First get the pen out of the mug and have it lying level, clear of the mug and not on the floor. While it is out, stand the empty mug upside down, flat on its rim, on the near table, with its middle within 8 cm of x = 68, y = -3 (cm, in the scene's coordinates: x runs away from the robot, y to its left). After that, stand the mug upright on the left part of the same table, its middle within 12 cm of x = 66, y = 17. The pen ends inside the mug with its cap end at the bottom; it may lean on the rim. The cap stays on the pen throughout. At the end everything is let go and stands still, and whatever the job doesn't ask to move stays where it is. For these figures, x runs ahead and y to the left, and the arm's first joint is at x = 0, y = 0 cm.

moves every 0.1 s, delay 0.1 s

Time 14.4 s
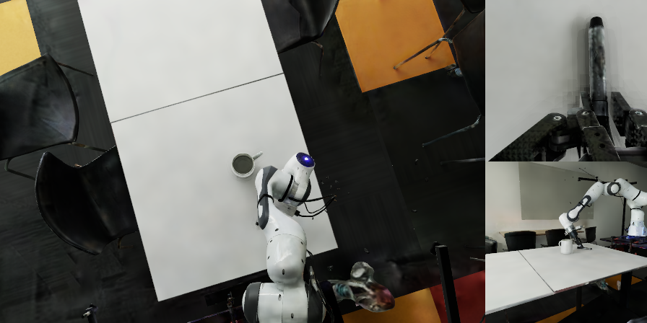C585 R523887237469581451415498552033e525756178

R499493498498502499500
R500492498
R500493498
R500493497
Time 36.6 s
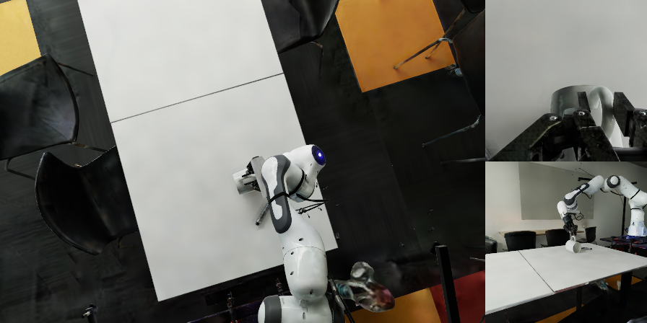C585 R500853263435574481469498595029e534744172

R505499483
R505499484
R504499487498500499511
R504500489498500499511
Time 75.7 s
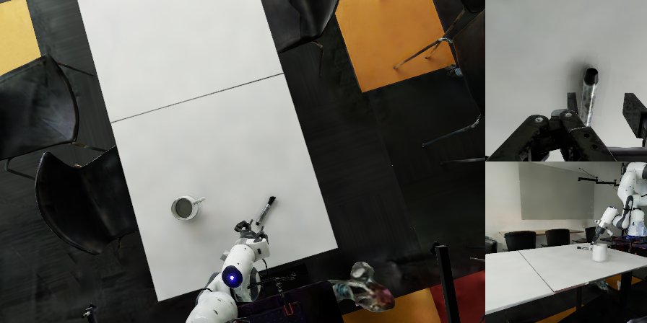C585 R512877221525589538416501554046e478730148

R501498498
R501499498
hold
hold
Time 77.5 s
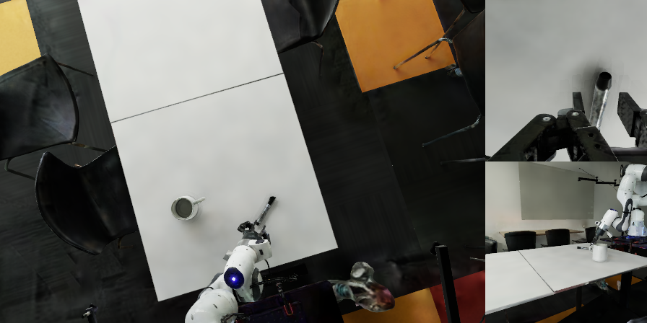C585 R515881220527588540416501554037e477735151

R497515509
R497515508
R496516508
R496515507
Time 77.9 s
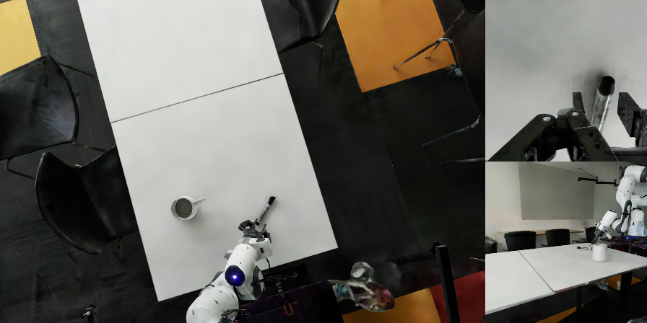C585 R515884221527587540416502554037e477737153

R496515506
R495514506
R495513505499499503500
R495513505499499503500
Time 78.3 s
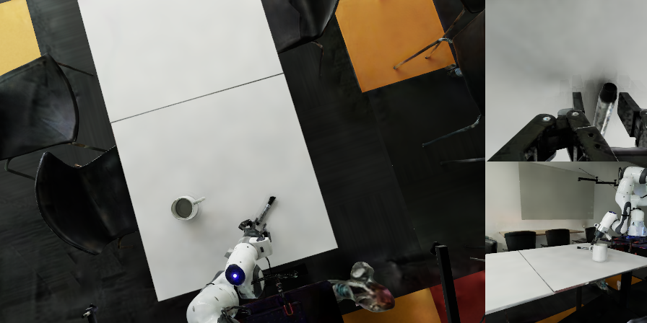C585 R516886222527587540416502554037e477740154

R495513505
R496512505
R495512505
R495511505
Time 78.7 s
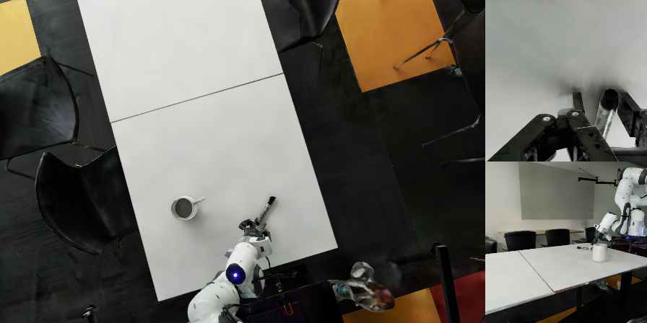C585 R516888222527587540416501555037e477741155

R500500500500500500500
hold
hold
hold
R500500499
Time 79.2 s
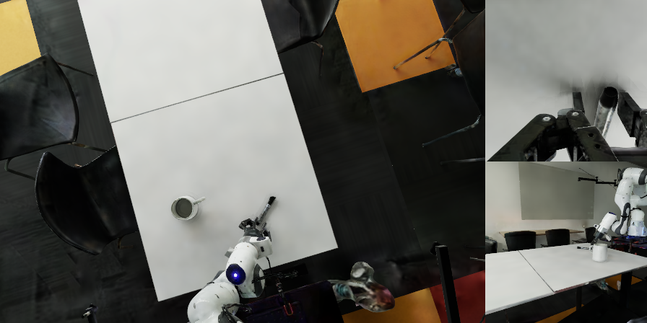C585 R516887222527587541416501555037e477741155

R500499499
R500499500500500500464
R499499500500500500464
R499499500499500500467
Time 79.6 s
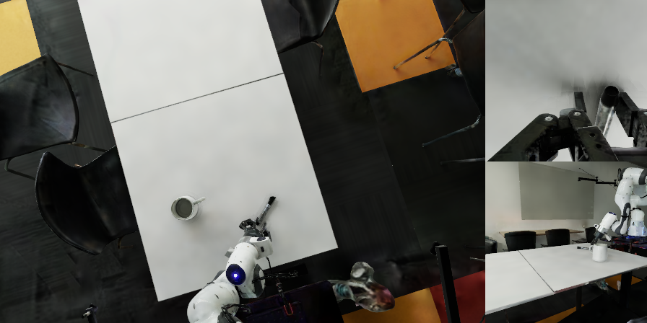C585 R516887222528587541416501555024e476741155

R499500499499500500477
R499500499499500500486
R500500499499500501486
R500500499499500501486
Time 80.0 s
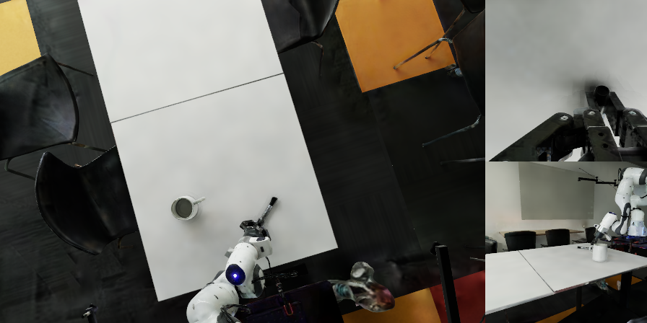C585 R516887222528587541416501555015e476741155

hold
hold
hold
hold
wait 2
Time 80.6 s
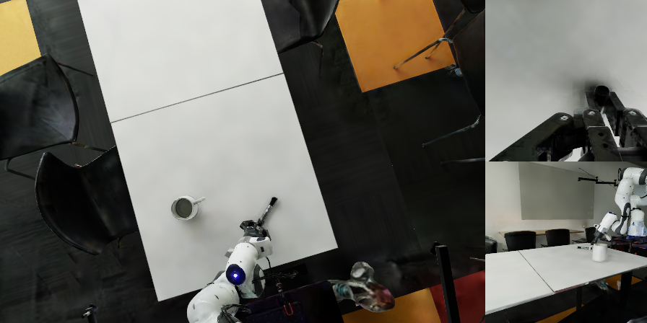C585 R516887222527587541416501554015e477741155

hold
R498500499
R497500499
R497500499
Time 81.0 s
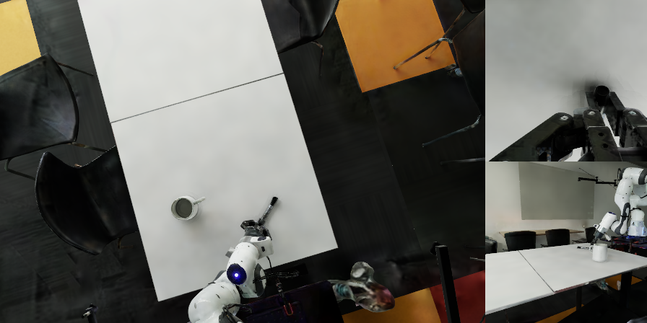C585 R516887222527587541416501555015e477741155

R497500499
R498500499
hold
hold
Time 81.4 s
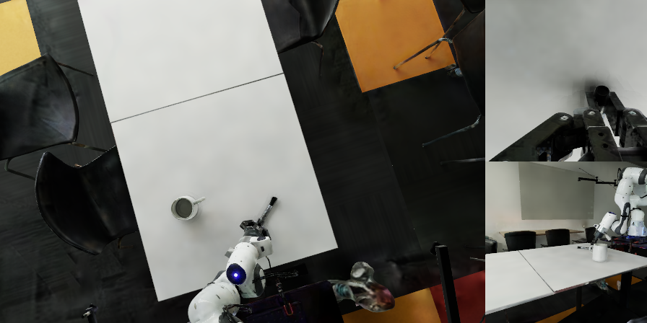C585 R516887222527588540416500555015e477739154

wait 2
R500486499
R499470499499500500490
R496448500495500502490
R492429500491499505490
R482418499486498509490
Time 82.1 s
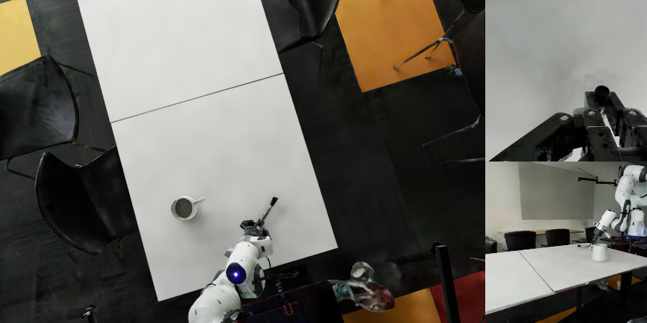C585 R516879223527589537417502556015e481730149

R474413497483498512490
R463416495481498515490
R456420494480498516490
R448428498480497516490e543462459
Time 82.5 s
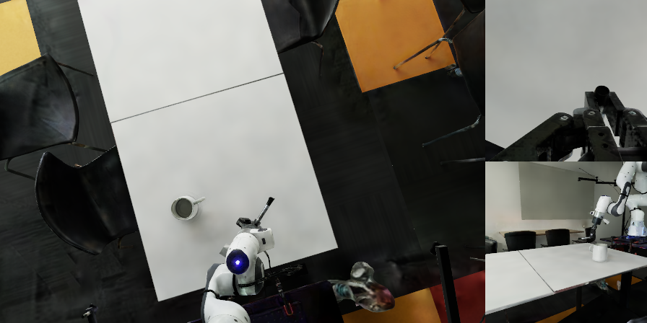C585 R507855222515597518417502556015e493711135

R445432505481497514490e530478474
R440439510482498513490
R436445514482499512490
R439458516484499511490
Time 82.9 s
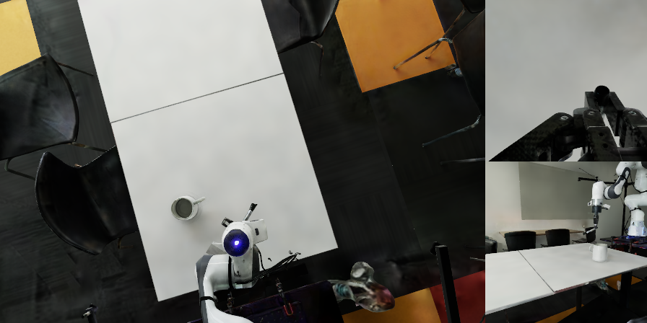C585 R491836220498600495416501555015e504703127

R443469518487499509490
R449479519488499507490
R464491519492499504490
R463496520492499503490
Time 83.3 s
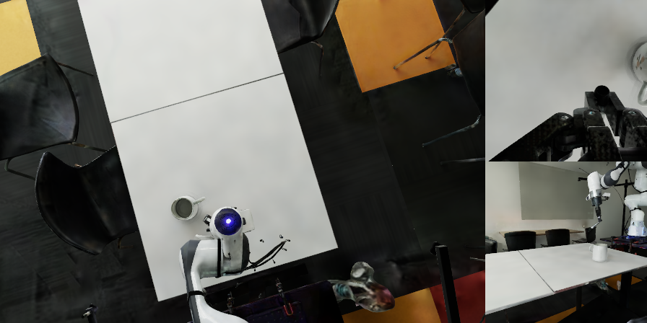C585 R476824220487597481416499554015e503704128

R459498520491500504490
R451497520489500505490
R459500521492500503490
R457504521492499503490
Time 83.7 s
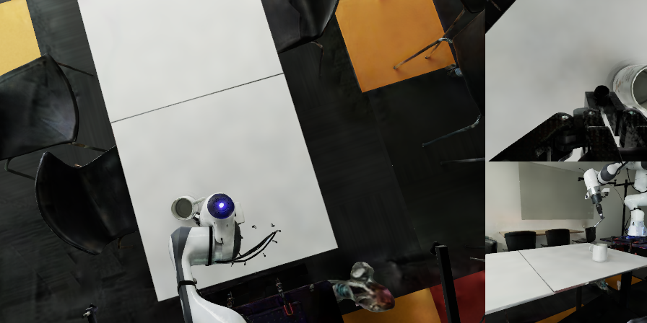C585 R465820221480593470416499554015e498708133

R454507520491499504490
R448508520489500506490
R457511520491500504490
R457519520491500504490
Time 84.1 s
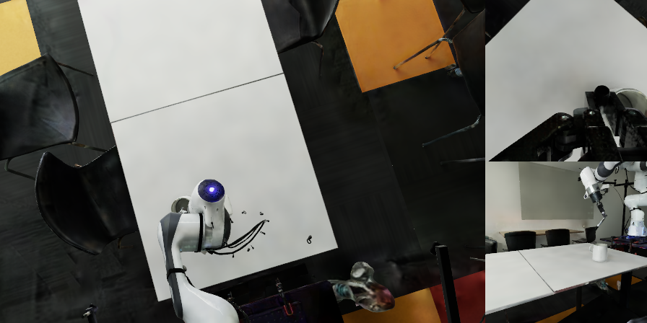C585 R454817222474588461416499553015e493713139

R457524518491500503490
R457526517491500503490
R460527516492500503490
R468525515494500501490
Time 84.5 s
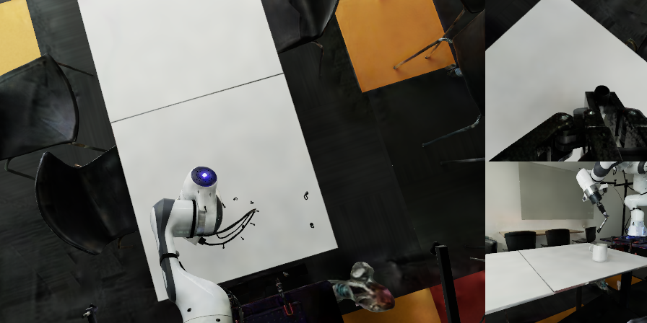C585 R445820224469583453415499553015e490720146

R474526514495501500490
R477526512496501500490
R479525511497502500490
R480525509497502499490
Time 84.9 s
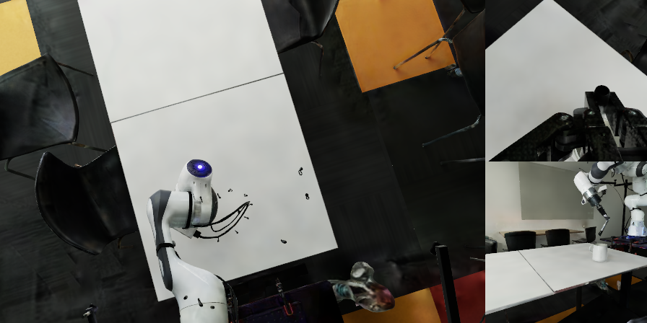C585 R441823225468580449415499552015e488725150

R481524508497502499490
R481524508497501499490
R482524508497502499490
R482524508497502499490
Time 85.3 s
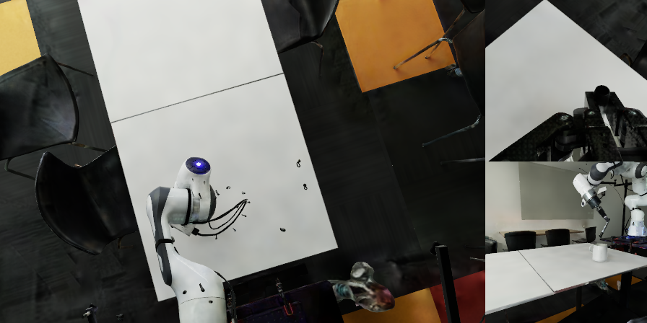C585 R439825226467579447414499552015e487728152

R484522507498502499490
R486520507
R487518506
R487516506
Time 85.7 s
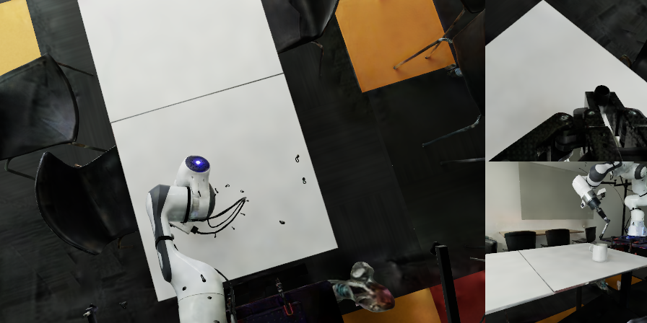C585 R438826226467578447414499552015e486730154

R487516506
R488516505
R490517504
R494514503
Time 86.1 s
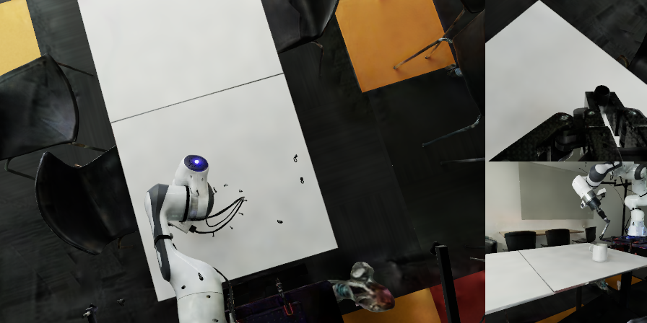C585 R435828227466578447415499553015e486731155

R497510502
R499504502
hold
R501496500
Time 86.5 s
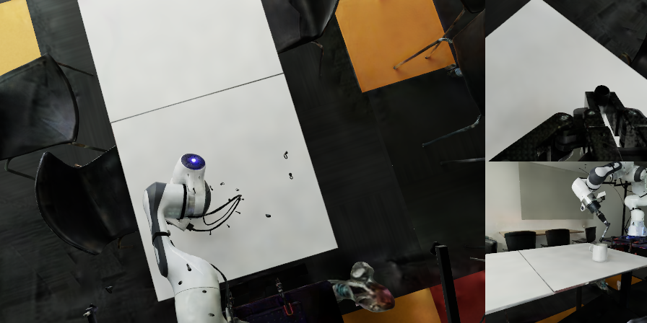C585 R434832228467578446415501553015e484734156

R501496499
R502497498
R502497498
R502497498
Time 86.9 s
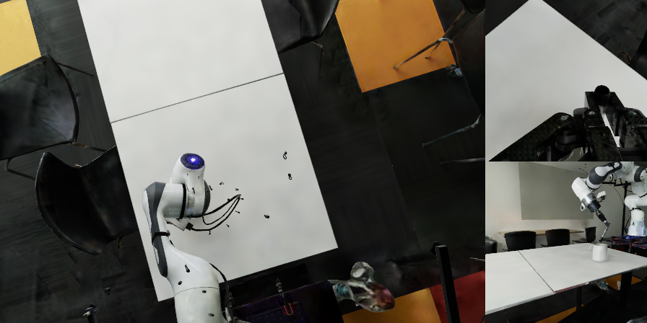C585 R434831228467578447415501553015e484734156

R501498497
R501498497
R500498497
R500499497
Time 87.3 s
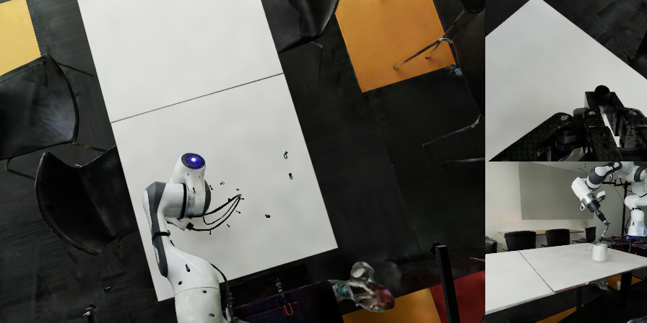C585 R434831228467578447415501553015e484734156

R501499497
R501500497
R501501498
hold
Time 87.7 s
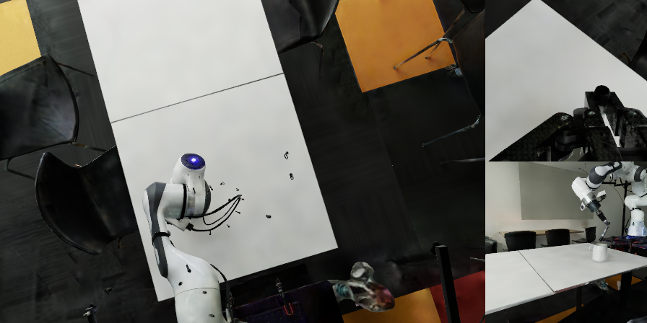C585 R434830227467578446415501553015e484734156

hold
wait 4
R501515503
R502529504
R503543506
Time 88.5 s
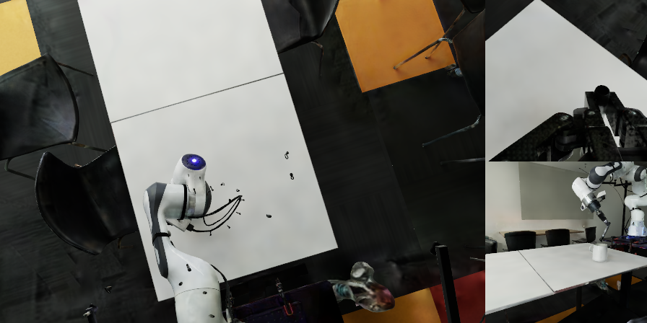C585 R435831227467578446415501553015e484734156

R502554508
R500557510
R499558511
R499556513
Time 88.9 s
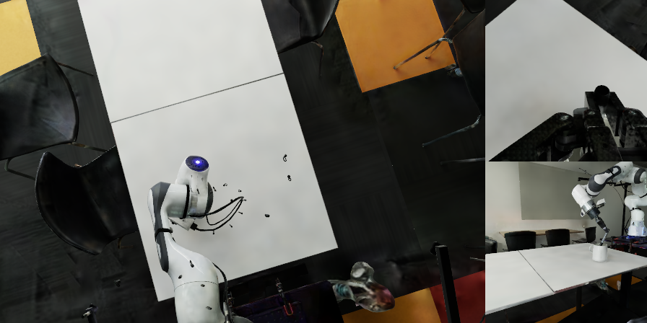C585 R437845227468578446416502553015e482739158

R498544514
R497534515
R496523514
R495515513
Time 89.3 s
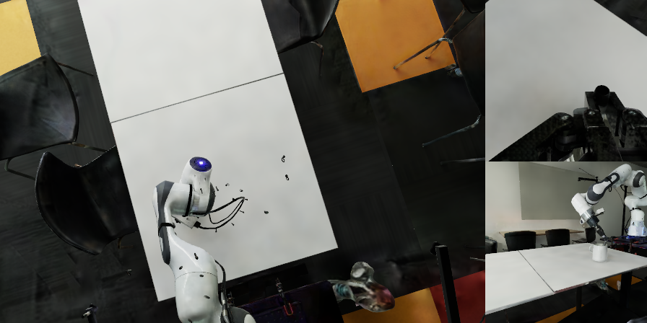C585 R438856227468578446416503554015e481744160

R494510512
R494508512
R494508511501500502522
R494509510501500502522
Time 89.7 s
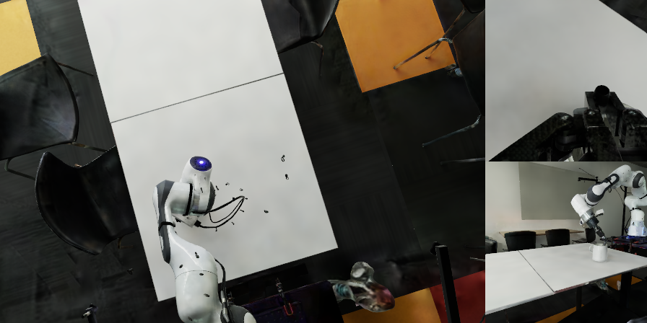C585 R438856228468578446415502553015e481746161

R495509510501500502522
R496509509501500502513
R497506507
R498503505
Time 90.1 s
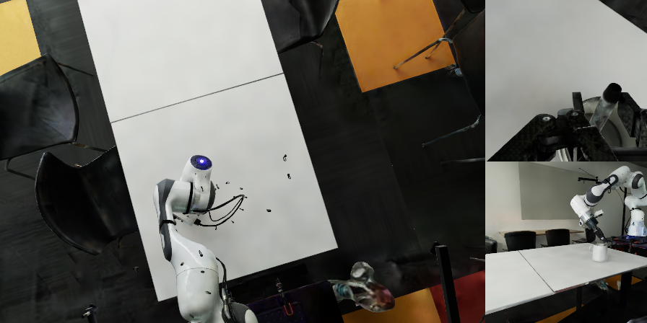C585 R437858230467578447416501554037e482747162

R498500502
hold
R499498499
R501498498
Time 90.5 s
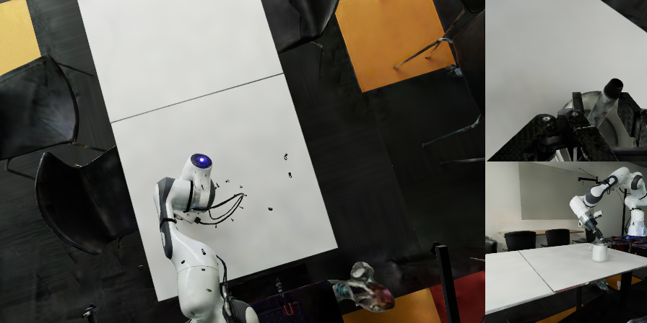C585 R436858231466578447415500553037e482749163

R501499498
R501499498
R503493500
R504486502
R506475505499500499511
R508464507499500499511
R510453507498500499517
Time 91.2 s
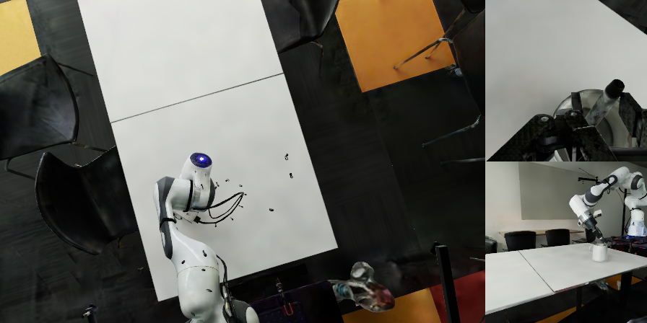C585 R436855233466578448415498553048e483748163

R511446506498500498508
R511446503498500497511
R511450500498500497500
R510466497497500496500
